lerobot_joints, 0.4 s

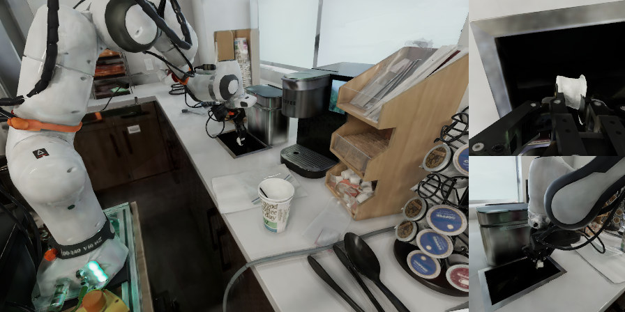R joints 20 29 7 -106 -12 140 46, 596 294 30, 11 -2 -99, 19 98 1, 19. Camera 196 -546 480, 34 80 -49, 90 -43 -8
{"j1.pos": 20.2, "j2.pos": 28.9, "j3.pos": 7.4, "j4.pos": -106.2, "j5.pos": -11.8, "j6.pos": 140.0, "j7.pos": 46.2, "grip.pos": 21}

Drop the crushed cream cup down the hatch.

{"j1.pos": 20.2, "j2.pos": 28.4, "j3.pos": 7.4, "j4.pos": -106.4, "j5.pos": -11.8, "j6.pos": 139.2, "j7.pos": 46.1, "grip.pos": 0}
